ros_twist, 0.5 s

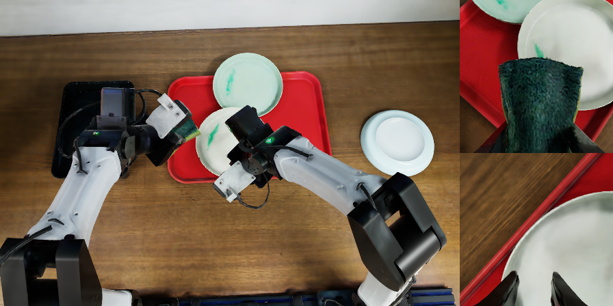R 314 -5 57, 20 22 -95, 67 68 30, 23. L 369 144 133, 40 -50 -77, -77 -63 1, 36. Camera 24 33 901, 36 -1 -93, -4 -100 -1

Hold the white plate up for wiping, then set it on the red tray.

right_twist: {linear: {x: -0.003, y: -0.001, z: -0.002}, angular: {x: -0.01, y: 0.02, z: 0.00}}
right_gripper: {position: 0.024}
left_twist: {linear: {x: 0.000, y: 0.000, z: 0.000}, angular: {x: 0.00, y: 0.00, z: 0.00}}
left_gripper: {position: 0.026}
